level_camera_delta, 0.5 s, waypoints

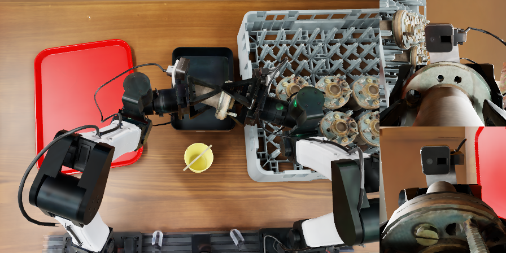R 84 700 294, -95 2 30, 1 100 -4, 93. L 59 701 297, 99 1 12, 1 -100 2, 68. Camera 909, 0 95 30, 100 0 0

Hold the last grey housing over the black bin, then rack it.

R500498501501500500459 L500500500500500500503
